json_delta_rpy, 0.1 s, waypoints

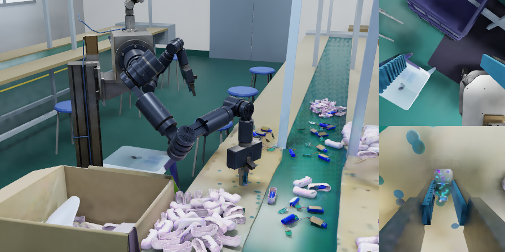R 448 -534 42, 0 1 -100, -87 -50 0, 19. L 463 435 153, 28 2 -96, 1 -100 -2, 91. Base. Camera -111 -2015 852, 21 92 -34, 98 -22 0

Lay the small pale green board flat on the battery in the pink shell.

{"right": {"position": {"x": 0.1, "y": -0.5, "z": 11.3}, "rotation": {"roll": 0.0, "pitch": -0.2, "yaw": -0.2}, "grip": 0.15}, "left": {"position": {"x": -0.3, "y": 0.1, "z": -0.4}, "rotation": {"roll": 0.0, "pitch": 0.1, "yaw": 0.0}}}
